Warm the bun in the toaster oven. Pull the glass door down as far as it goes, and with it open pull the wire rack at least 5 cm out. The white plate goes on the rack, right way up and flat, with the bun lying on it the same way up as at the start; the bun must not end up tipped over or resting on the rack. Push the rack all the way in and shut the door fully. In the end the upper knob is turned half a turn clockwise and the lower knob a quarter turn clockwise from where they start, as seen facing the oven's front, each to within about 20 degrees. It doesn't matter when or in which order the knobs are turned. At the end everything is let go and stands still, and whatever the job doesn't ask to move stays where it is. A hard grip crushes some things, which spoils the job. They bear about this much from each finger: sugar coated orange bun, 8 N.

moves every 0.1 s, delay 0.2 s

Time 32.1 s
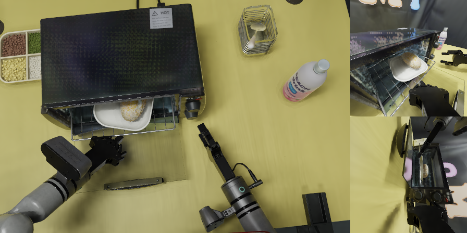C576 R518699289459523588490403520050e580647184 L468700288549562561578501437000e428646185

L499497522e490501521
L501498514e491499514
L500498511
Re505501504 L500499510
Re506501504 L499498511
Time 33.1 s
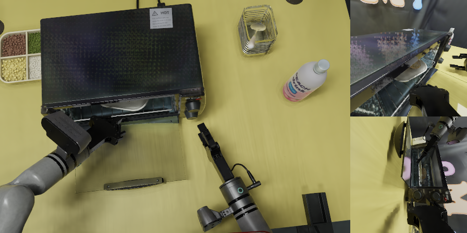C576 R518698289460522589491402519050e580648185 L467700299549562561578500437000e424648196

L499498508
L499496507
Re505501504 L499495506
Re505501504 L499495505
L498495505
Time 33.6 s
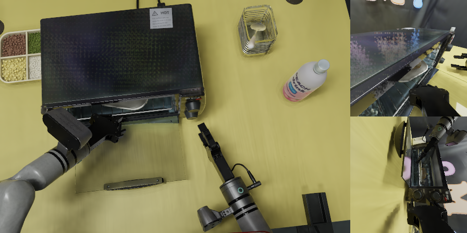C576 R518698289460522589490402519050e580648185 L467701300550563560577500436000e424648198

L498495505
L499495505
L499495505
L499495505
L499495505
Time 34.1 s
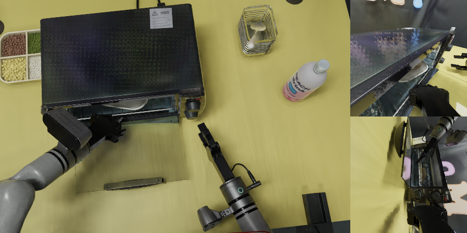C576 R518698289460522589491402519050e581648186 L467701300550563560577500436000e424648198

L499495505
L499495505
L493495491
L487495477
L488498475
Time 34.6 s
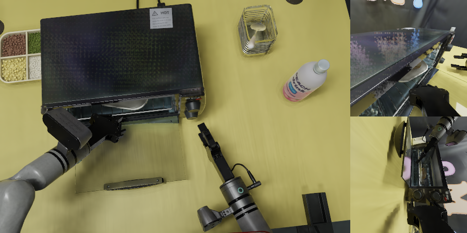C576 R518698289460522589491402519050e581648186 L467701300550562560577500436000e423647197

L486502470
L485497467
L479497464
L487500476
L485503478498502499500
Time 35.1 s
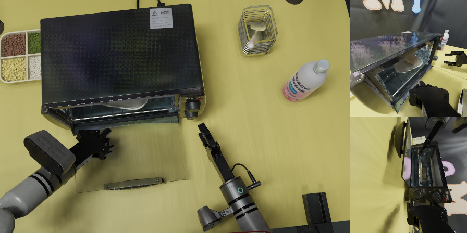C576 R518698289460522589491402519050e581648186 L459696286549560563578502437000e421643184

L481503473499505498500
L473505469499505498500
L485503479499503498500
L484504480498503498500
L479505475499506498500
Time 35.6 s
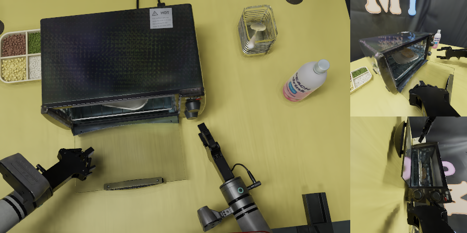C576 R518698289460522589491402519050e581648186 L450696277553559561574502433000e418637177

L472507472499506498500
L486504481499504498500
L486503483500504497500
L480504477501507497500
L473506474500506498500
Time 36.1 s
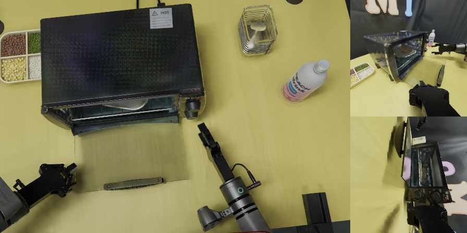C576 R518698289460522589491402519050e581648186 L440698267560556557568502426000e415634177

L487502484500504498500
L496514488499503498500
L499527487500504498500
L500531486499503498500
L515524495
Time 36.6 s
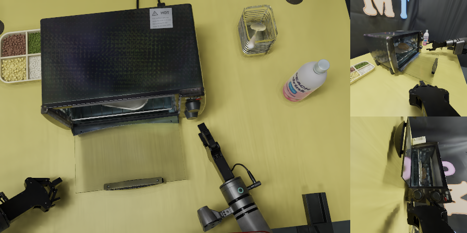C576 R518698289460522589491402519050e581648186 L431703259564555554563502423000e412634181

L528521502
L532506505500500498500
L530492506
L517474505500496499500
L510461504501494497500e513495471
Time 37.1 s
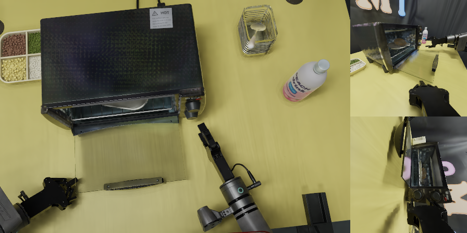C576 R518698289460522589491402519050e581648186 L439711261565554553563501422000e416639183

L509454510502493496500e512495477
L508459513501493497500
L505462520502493498500
L502466524502492498500
L501471530502492498500
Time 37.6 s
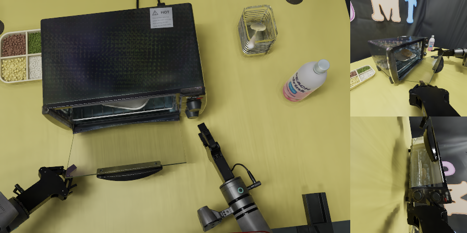C576 R518698289460522589491402519050e581648186 L442690270558551564574500432000e420637174

L501474534502492498500
L501482532502495499500
L501489525502497500500
L501495518
L503496514500499500500
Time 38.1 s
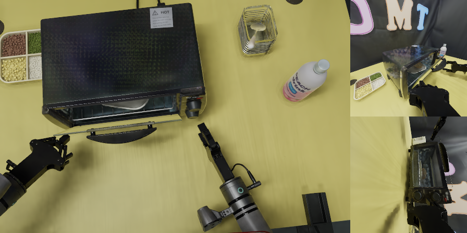C576 R518698289460522589491402519050e581648186 L441678286550547573582500443000e419637176

L503499507
L503502505
L503505506
L503505506
L503504502
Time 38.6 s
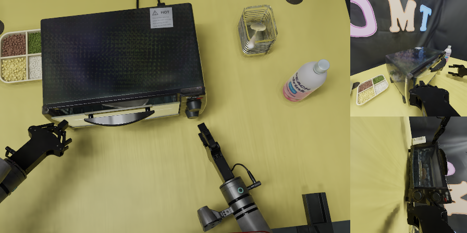C576 R518698289460522589491402519050e581648186 L441677292549546574583501444000e417638180

L503504500
L502505501
L502505502
L503504503
L503504503
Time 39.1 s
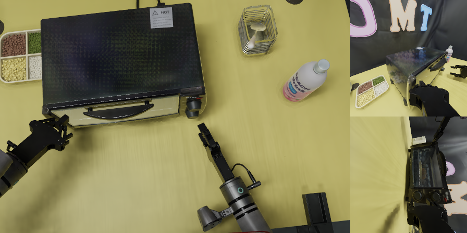C576 R518698289460522589491402519050e581648186 L441677294549546574583501444000e416639183

L501503503e503504504
L500501502e504503502
hold
hold
hold
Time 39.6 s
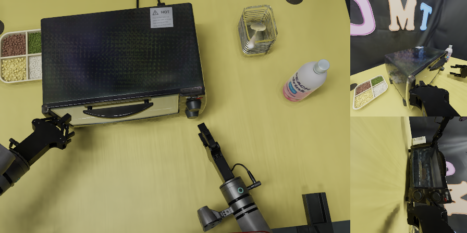C576 R518698289460522589491402519050e579649188 L442678295550547573582500443000e416639183

R494504511502507501500 L492498489500499500504
R489507522504513502500 L483495478
R486503522504511503500 L477496471
R489499518503507502500 L476496474
R495502515501504501500 L477496478
R497500510 L488499485
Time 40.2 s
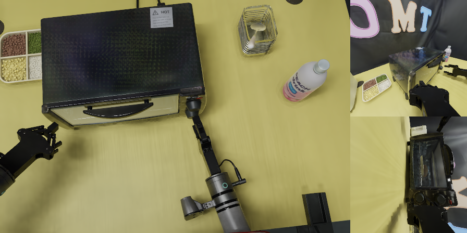C576 R515701295471517594494402516050e571652194 L435675288549546574583501444000e416637179

R498499506501501501494 L491500488
R498500504501500501494e501501512 L490499488
R499499505500500500495 L488499488
R499499504 L491500489
R498501502 L493501490
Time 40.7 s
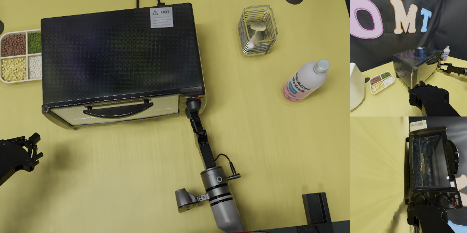C576 R514701299474516595495401515045e573655206 L427672282549546574583501445000e414634176

R499501502 L495501492
R499500502 L497501493
R499500502 L497501493
L497501493
R499499502 L497502493
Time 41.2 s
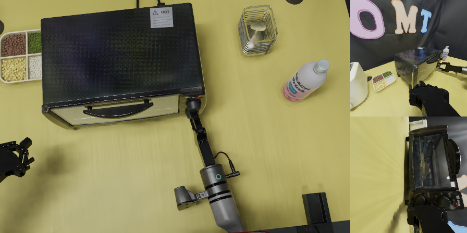C576 R513701301474517595495401516044e573655207 L423671280549546574583501444000e413632175

L497502493
R499500501500500500494 L499502494
R499500501500500500494 L500502495
R500500501500500500487 L501503496
R500502500500500501487 L501503496
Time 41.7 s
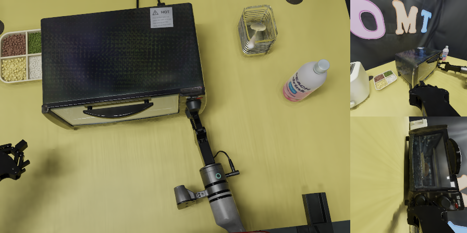C576 R513701301474516595495401515040e573655208 L422670278549546574583501444000e413631175

R500503500499500500487 L502502496
R500503500499500499487 L502502496
R500503499499500500494 L502502497
R500503499499500500494 L501502499
R500504500494504523494 L501501499
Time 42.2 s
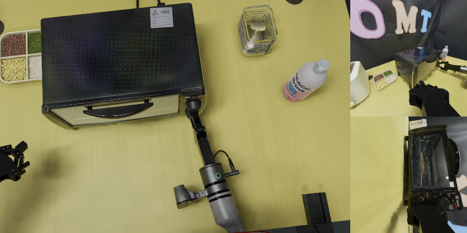C576 R513700301474515595495401515036e573655209 L422671278549547574583501444000e413631175

R500503500489507546504
R500503500487508552500
R501504500487508552500e500500497
R501504500487508551500e499500495
R501504499486509551500
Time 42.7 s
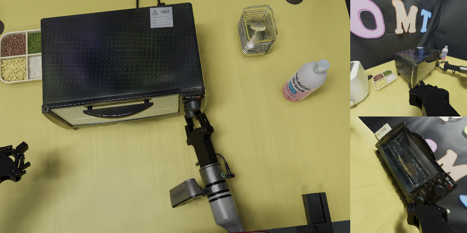C576 R513700301473514595565429529035e573655211 L422671278549547573583500444000e413631175

R500504499486509551500
R500504499487508552500
R500503499493504529500
R500502500498500505500
R500502500
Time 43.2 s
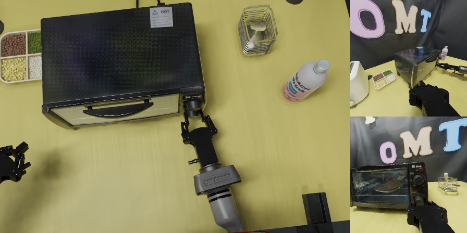C576 R513701301474515595597506525035e573655210 L422671277549547573583500444000e413631175

R500502500
R500502500
R500502500
R500502500
R500502500
R501502499
R503502498
R503502498500500500517
R502502499500501500517
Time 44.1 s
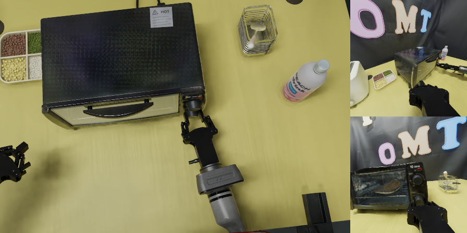C576 R513701301473516595596509526035e574655211 L422671277549547573583500444000e413631175

R501500500500501500513
hold
hold
hold
hold
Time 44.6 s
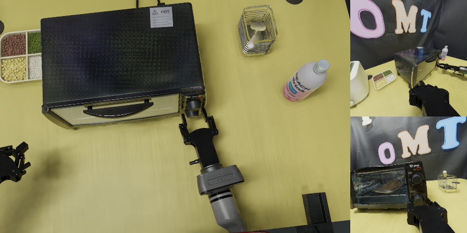C576 R513701301474516595596509525051e574655210 L422671277549547573583500444000e413631175

R501492496502500498500
R501485491503500497500
R500480493507499494500
R500477497511499490500
R500475499513499489500e495500493
R498474500513499490500e495500493
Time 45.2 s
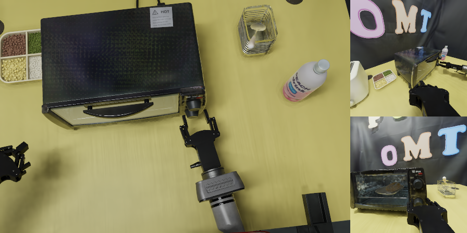C576 R514694299475509596597497526051e575654208 L422671277549547573583500444000e413631175

R499478501510499491500
R498479503509499492500
R499485506505500496495
R499490509502500499495
R498495506500500500487
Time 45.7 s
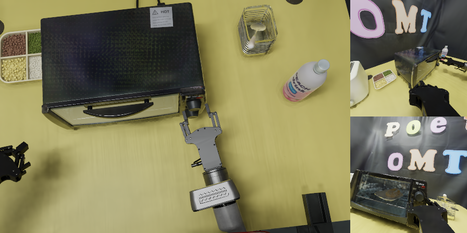C576 R514683300474495596595479525050e575654207 L422671277549547573583500444000e413631175

R499499502500500500487
R499500500500499500487
R500500500500500500487
R501500500500500500487
R501500500500500500494
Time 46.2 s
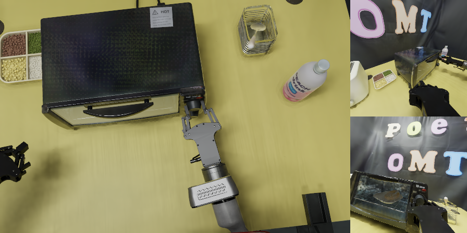C576 R513682301473495596594479525035e575654208 L422671277549547573583500444000e413631175

R501499500500500500494
R501500500495499523494
R501500500489498546504
R501499501488498552500
R502499501488498552500
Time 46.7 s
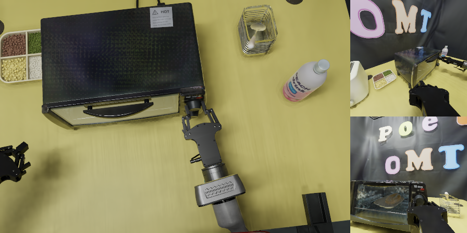C576 R513682301473495596595515527034e575654208 L422671277549547573583500444000e413631175

R502499501488498552500e500500499
R502500501488498552500e499500497
R502500501488498552500
R502500502488498552500
R502500502487498552500
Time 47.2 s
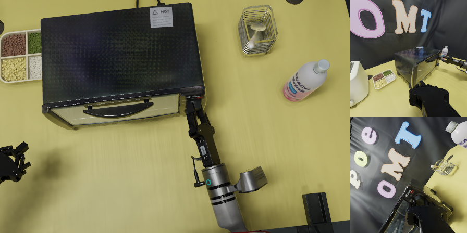C576 R513682301473495596535593515034e576654210 L422671277549547573583500444000e413631175

R502501501487498552500e500500498
R502501501488498552500e499500496
R501501501488498552500
R500501501488497552504
R500500501488497551500
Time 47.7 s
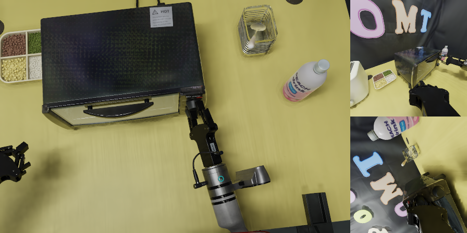C576 R513682301474495596448585490033e576654210 L422671277549547573583500444000e413631175

R500500501488497551500e501500497
R500499501487497553500e500500495
R500499501493499529500
R501499501499500506500
hold
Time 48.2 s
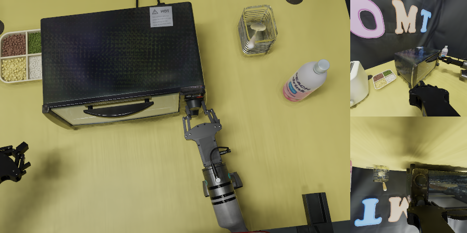C576 R513682301473496596404504473033e576654211 L422671277549547573583500444000e413631175

hold
hold
R501501500
R502502498
R502502499500500500519
R502502499500500500519
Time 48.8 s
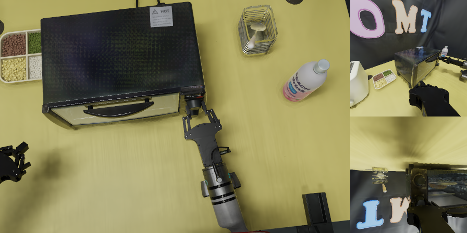C576 R513682301473495596404504473033e576654211 L422671277549547573583500444000e413631175

R500502499499500500514
R498501499
R498502499
R498503499
R498502499
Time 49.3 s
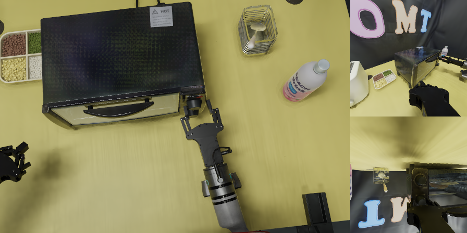C576 R514682301474495596403503474051e576654211 L422671277549547573583500444000e413631175

R499500490500498500500
R500500482500497500500
R514497482500493499500e529493484
R523494486500490500500e541488486
R525498490500492498500
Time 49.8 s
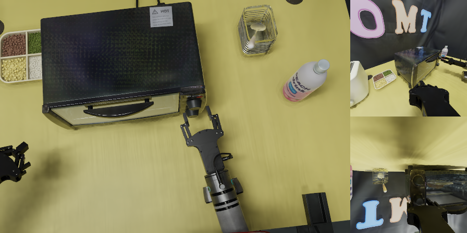C576 R514682297470495595405503470051e580654209 L422671277549547573583500444000e413631175

R518498492500493498500
R514497494500494499500
R512497496501495499500e517491493
R509497496501495499500e512493491
R508499496500496499500
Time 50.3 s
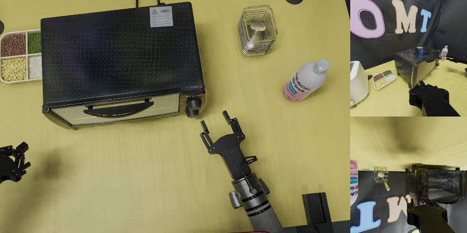C576 R525680293457495590410503457051e596648207 L422671277549547573583500444000e413631175

R507499497
R505498498500498499500
R504498498500497500500
R504499498500497500500e505496494
R504498498e503497492
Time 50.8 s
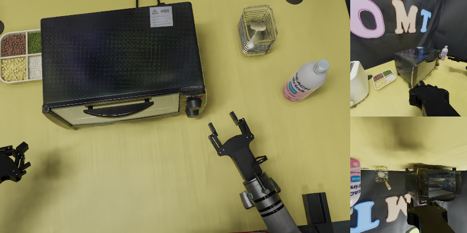C576 R528679292454496588411503454051e600645205 L422671277549547573583500444000e413631175

R503500498
hold
hold
hold
hold
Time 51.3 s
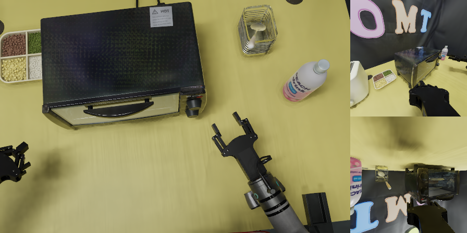C576 R530679291452496588412503452051e602644204 L422671277549547573583500444000e413631175

hold
hold
hold
hold
hold
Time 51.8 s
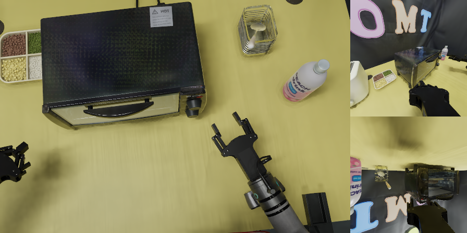C576 R530679291452496588412504452051e602644204 L422671277549547573583500444000e413631175

hold
hold
hold
hold
hold
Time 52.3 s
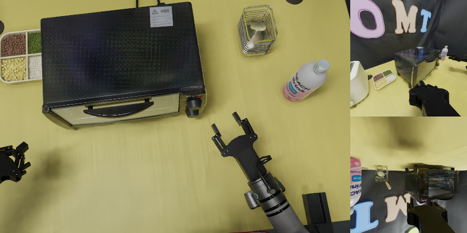C576 R530679291452496588412504452051e602644204 L422671277549547573583500444000e413631175

done
